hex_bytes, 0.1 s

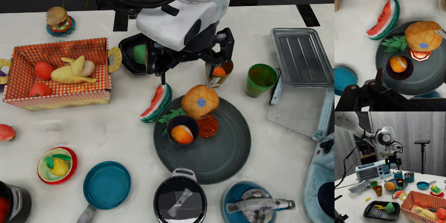R 35 392 271, 0 100 0, 98 0 18, 88. Camera 617, 0 89 45, 100 1 0

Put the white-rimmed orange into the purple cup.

7F98027FE800800800014
